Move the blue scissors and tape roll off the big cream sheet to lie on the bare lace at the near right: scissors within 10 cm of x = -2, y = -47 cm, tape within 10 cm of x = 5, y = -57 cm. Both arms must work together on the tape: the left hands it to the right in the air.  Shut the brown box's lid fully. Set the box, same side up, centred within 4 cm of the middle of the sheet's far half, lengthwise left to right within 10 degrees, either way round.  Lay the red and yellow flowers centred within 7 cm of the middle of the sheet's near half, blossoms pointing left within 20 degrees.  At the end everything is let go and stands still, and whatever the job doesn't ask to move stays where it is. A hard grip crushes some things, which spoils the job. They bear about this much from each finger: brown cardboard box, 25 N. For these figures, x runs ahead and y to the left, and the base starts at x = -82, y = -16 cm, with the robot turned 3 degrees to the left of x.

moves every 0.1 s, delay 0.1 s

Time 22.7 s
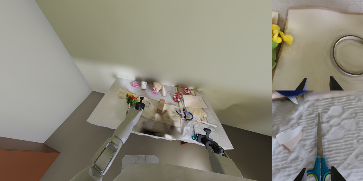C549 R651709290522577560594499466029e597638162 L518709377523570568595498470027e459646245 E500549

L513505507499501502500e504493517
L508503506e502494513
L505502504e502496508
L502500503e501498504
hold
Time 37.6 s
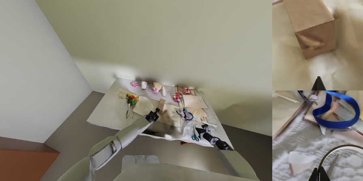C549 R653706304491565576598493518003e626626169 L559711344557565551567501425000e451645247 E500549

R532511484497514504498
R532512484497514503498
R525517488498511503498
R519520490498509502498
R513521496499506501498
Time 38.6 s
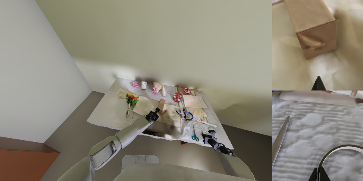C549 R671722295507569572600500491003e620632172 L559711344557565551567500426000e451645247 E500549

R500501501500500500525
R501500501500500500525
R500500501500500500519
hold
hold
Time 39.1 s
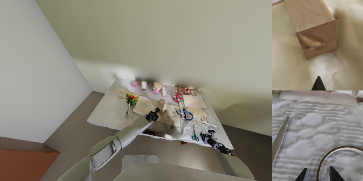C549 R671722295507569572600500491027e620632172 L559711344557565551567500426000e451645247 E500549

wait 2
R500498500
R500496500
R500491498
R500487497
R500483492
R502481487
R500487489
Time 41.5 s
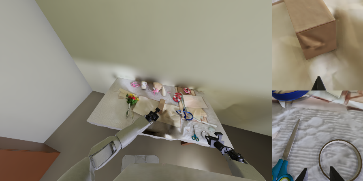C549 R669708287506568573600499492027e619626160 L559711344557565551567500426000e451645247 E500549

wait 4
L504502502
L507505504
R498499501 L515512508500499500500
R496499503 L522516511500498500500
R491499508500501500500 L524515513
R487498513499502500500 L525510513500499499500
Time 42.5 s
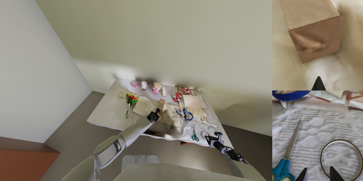C549 R669707287506569572600500492027e618627160 L564718347555565552569499428000e459644249 E500549

R481497519499503500500 L517504514
R475496526500503501500e485515512 L510501512
R473495529500503501500 L507498512
R473496529500503500500 L505498513
R472495529499502500500 L504498513
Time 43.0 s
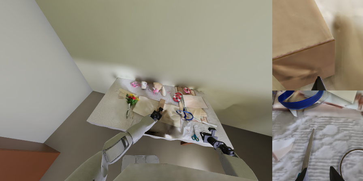C549 R659707296509571570599500486027e613632164 L571721351555565552570498428000e470642253 E500549

R473495528499503500500 L505498513
R474494529500503500505 L507497512
R473494529500503501505 L507495512
R472495529499503501509 L505496509
R473494529499503500507 L503497507
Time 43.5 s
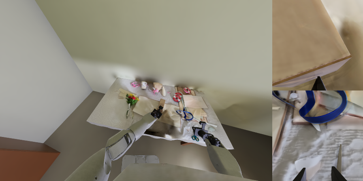C549 R646706307512573567598501482032e606638171 L573721356555565552570499428000e474640256 E500549

R473494530500503500511 L501498504
R472494529500503501508 L501498502
R473495529500503501512 L500497500e494498505
R473494529499503500509 L498496498e490499504
R473494529499503500512 L495491496
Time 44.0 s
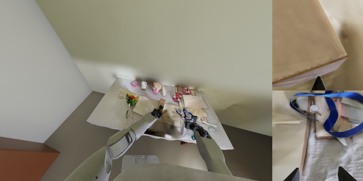C549 R633705319515575564597501476048e598644181 L574721356556565552569498428000e474640257 E500549

R472494529500503501508 L491488494
R472494529500503501512 L489485489
R472495529499503500509 L489482485
R472495529499503500513e485507527 L489477486
R472495529499503501508e486506527 L489473490500499500500
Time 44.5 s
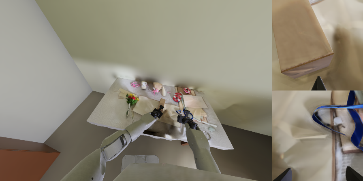C549 R620703332519576562596500471067e588649193 L571712352556564553569499428000e465641255 E500549

R473495528499503501512 L483474496500497500500
R475495528499504501508 L478477497500496501500
R473495529499503501511 L471484497499495501500
R470496529499503501507e483502528 L466489496498494501500
R471495528499503501508e485501528 L462492497498493501514
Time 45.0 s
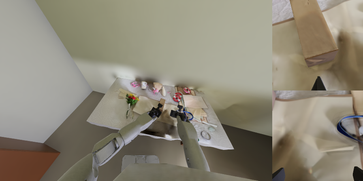C549 R608702344521578558594500466084e579652205 L562700351552564556574499433000e454644250 E500549

R473495528499503501505 L462492497499492501506
R473495528499503500500 L463492497499492501508
R472495529499503500500 L464492496498493501500
R470494529499503501500e486497529 L465491496498493501515
R470494528499503501500e489496529 L463490497499493501512
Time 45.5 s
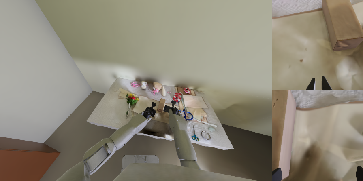C549 R595701356524580555592499460089e570652218 L545695351543566561583499444011e444645243 E500549

R472494528499502501500 L464490497499493501518
R479494526499503499500 L464491496499493501512
R479495523 L464491496499493501518
R481495520500502501500e498495520 L465491496498493501512
R489497513e506497514 L464491497498493501518
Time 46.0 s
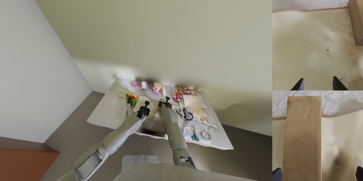C549 R583699367525582552590500457089e563650230 L527690351533567566590499456038e435646235 E500549

R495497509 L465490497499493501512
R505497505 L465489497499493501514
R505499502 L465491496499493501508e479495491
R504499501 L466491496499493501508e478494492
R503499501e511500502 L465490498499493501500
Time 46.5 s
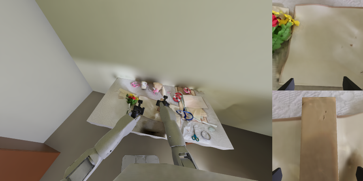C549 R578699369523582552590501457089e564649233 L509685350524569568595499468059e429645229 E500549

R503499502e513500502 L476492499499496501500
R505499502 L483495497499497500500
R502498501 L485496496499497500500
L484495496499497500500e485494499
L487496498500498501500e485493503
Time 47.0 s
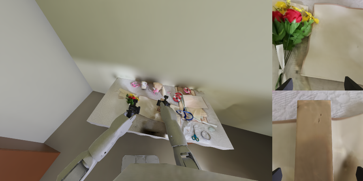C549 R580699369525582552590500457089e567649233 L498681350517570569597498477062e423644226 E500549

L486496500500498501500
L487493504
Re507500501 L492493502501498500500
Re508500501 L494495499
L495496499500499500500e491495503
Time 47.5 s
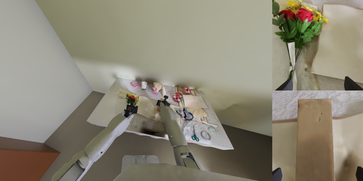C549 R579699369525582551590500457089e567649233 L493680351514570570598499481062e419642226 E500549

L493497499e489494504
L490496501500499501500
L494495502
L499496501
L501498500
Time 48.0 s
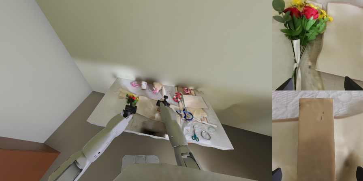C549 R579699369525582551590500457089e568649233 L489679350513571569599499483062e417641226 E500549

L501498500
L500498500
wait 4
R500502502
R501504504
R502508510
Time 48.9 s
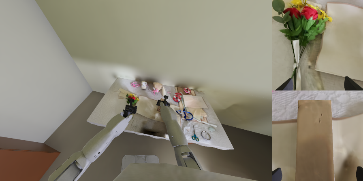C549 R580699370525582552590500456089e569649234 L490679350513571569598499483062e417641226 E500549

R503512513
R503517517499500500500
R503519518
R503521516
R503520513
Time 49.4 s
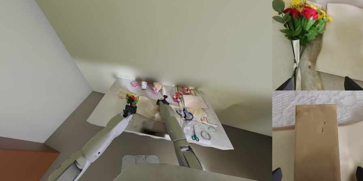C549 R582706376526582551589500455089e570647241 L490679350513571569598499483062e417641226 E500549

R503520508
R502520505
R500516503
R500513502
R499509502
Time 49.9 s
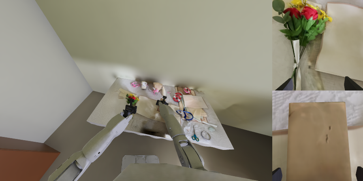C549 R583715380526582551589500455089e571645247 L490679350513571569598499483062e417641226 E500549

R499506501
R499503501500500500495
R499502500500500500495
R499501500500500500494
R498501500500500500494
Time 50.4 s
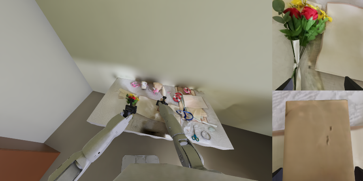C549 R584717380526582551589499455084e571645248 L490679350513571569598499483062e417641226 E500549

R498501500500499500494
R499501499500500500494
R499500500500500501494
R499500499500500501494
R499501499500500500494
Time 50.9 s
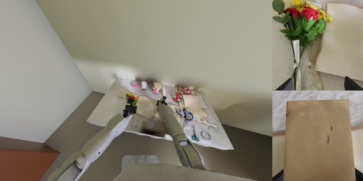C549 R584717380526582551589499455072e571645248 L490679350513571569598499483062e417641226 E500549

R500501499500500500494
R500500500500500500494
R500500500500500500494
R500500500500500500494
R500500500500500500495
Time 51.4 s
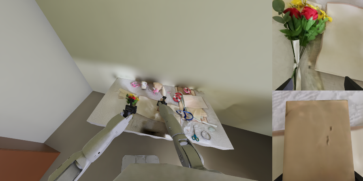C549 R583717380526582551589499455063e571645248 L490679350513571569598499483062e417641226 E500549

R500500500500500500495
R500497500500500500507
R500495500
R500489500
R500485501
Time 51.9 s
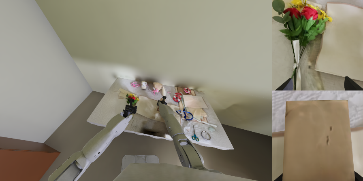C549 R583715381526582551590500456063e571645248 L490679350513571569598499483062e417641226 E500549

R501487500
R502492499
R502497498e505500498
R501500498e505500499
R502500499
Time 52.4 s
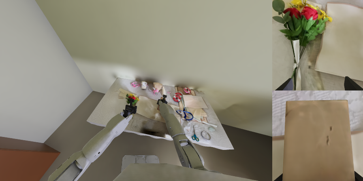C549 R582711381525582552590500456063e571645247 L490679350513571569598499483062e417641226 E500549

R504500499
R503500499
R502499499
hold
hold
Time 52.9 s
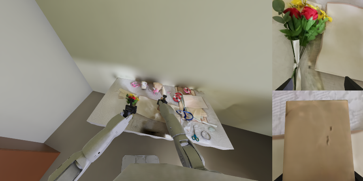C549 R583711381526582551590500455063e572645247 L490679350513571569598499483062e417641226 E500549

R501500500500498500500
R500500500500497500500
R500500500500493500500
R498500501500489500500
R498500501500484500500
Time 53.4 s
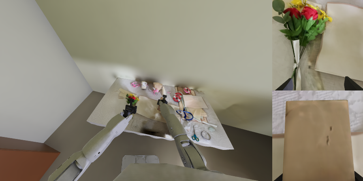C549 R582711381522582553592500461063e575645246 L490679350513571569598499483062e417641226 E500549

R501500501500482499500
R504499501500481499500
R506499501499481499500
R504498502500481499500
R504496505501481499500e543485509
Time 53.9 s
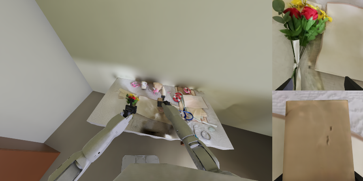C549 R579713380503583556600501494063e590643245 L490679350513571569598499483062e417641226 E500549

R504494507501481499500e541482513
R506493507501480499500
R508493507501481498500
R508494507501481498500
R504495506500481499500
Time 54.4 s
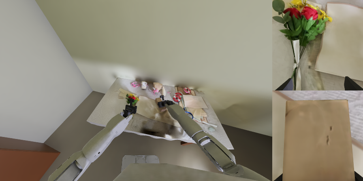C549 R577713381483582554596501529063e607636249 L490679350513571569598499483062e417641226 E500549

R502495506500481499500
R502494507501481499500
R502494508501481500500
R503494508501481500500
R502494508501481499500
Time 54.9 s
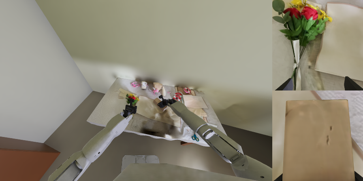C549 R575713381465582545579501561063e615628257 L490679350513571569598499483062e417641226 E500549

R501494507501481499500
R500494507501481500500
R499494507500481500500
R499495507500481500500
R497497508501484500500
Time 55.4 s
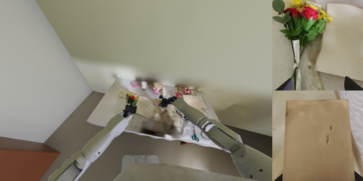C549 R577713381452582530554500584063e615622267 L490679350513571569598499483062e417641226 E500549

R492500508501486500500
R492505504500490500500
R493507503500493501500
R496507502500496501500
R498507501
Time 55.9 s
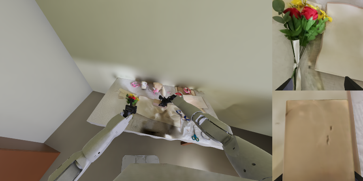C549 R576715383447582522537499593063e608619275 L490679350513571569598499483062e417641226 E500549

R497503501
R497501502
R497500501499500500528
R497500500499500500528
R497500500500500500518
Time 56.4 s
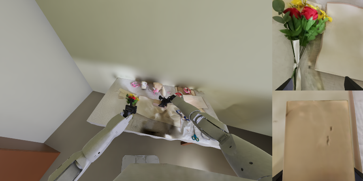C549 R575717383446582522537499593080e605619277 L490679350513571569598499483062e417641226 E500549

R498500500
hold
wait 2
R500498500
R500495499
R502487500
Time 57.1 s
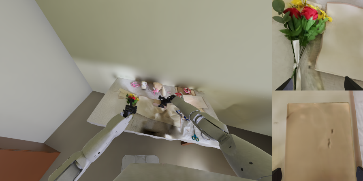C549 R574716383446582521536500593090e605619277 L490679350513571569598499483062e417641226 E500549

R505482499
R512477498
R513473496
R511468497500500499496
R508465499
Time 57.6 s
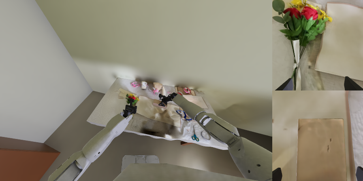C549 R574706383447582521535499594089e614617273 L490679350513571569598499483062e417641226 E500549

R506465500500500500494
R505466500500500501494
R505472500500500500494e513496493
R505476501500500500494e510497494
R503485500500501500494
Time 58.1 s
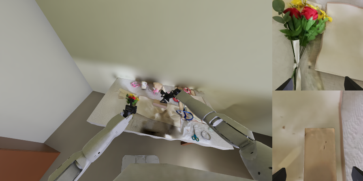C549 R575690383447582521535499594078e623614270 L490679350513571569598499483062e417641226 E500549

R503494496499500500494
R503498497500500500494
R503499499500500500494
R502500499500500500495
R502500500
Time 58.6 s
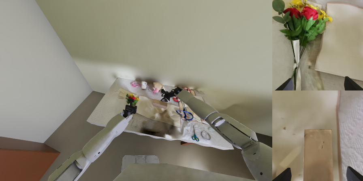C549 R576687383447582521535499594066e625613269 L490679350513571569598499483062e416641226 E500549

R502500500
R502500500
hold
B502506505
B502511509
B502515512
B502518514
B502519515
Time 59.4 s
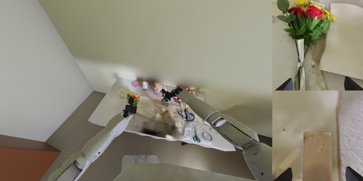C549 R578690384448582521536499593064e625615270 L490681351513571569598499482062e416644227 E500549

R498499500 B501520515
B501520515
B501520515
B501520515
B501520515
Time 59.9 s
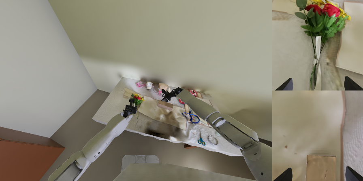C549 R575691386447582520534499594064e625617273 L488683352512571570599499484062e417645227 E500549

B501520514
B501520514
B501520514
B501520515
B501520515
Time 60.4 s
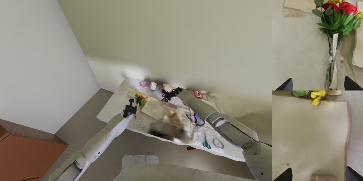C548 R573687388447582521536499593064e621612274 L485679354513571569598499482062e412641231 E500549

B501520515
B501520515
B501520514
B501520515
B501520515
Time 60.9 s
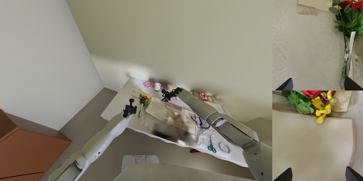C549 R578695382447582521536499593064e625620268 L490687350513571569598499482062e416649227 E500549

B501520515
B501520515
B501520514
B501520514
B501520514
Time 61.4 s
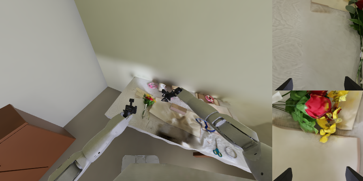C549 R573689385447582521536499593064e620614271 L485681352513571569598499482062e411643229 E500549

B501520515
B501519515
B501519515
B501519515
B501520515
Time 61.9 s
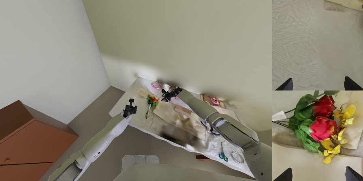C548 R573691387447582521535499594064e622616273 L486683353512571570599499483062e414645228 E500549

B501520515
B501520515
B501520514
B501520514
B501520514
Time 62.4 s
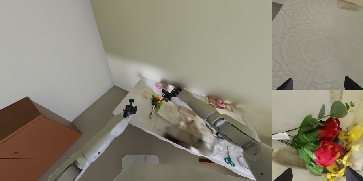C548 R577686389447582521536499593064e626612275 L490678355513571569598499482062e417640232 E500549

B501520514
B501520515
B501520515
B501515511
B501510506
